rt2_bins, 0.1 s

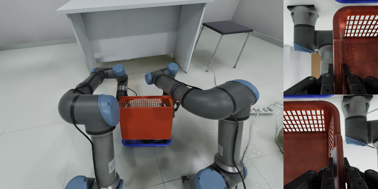R 343 -196 268, -96 4 -28, -4 -100 0, 17. L 357 131 268, -96 4 -28, -4 -100 1, 17. Camera -80 -12 894, 70 0 -71, -4 -100 -3

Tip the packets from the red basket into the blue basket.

0 129 128 134 128 113 128 254 129 128 134 128 113 128 255
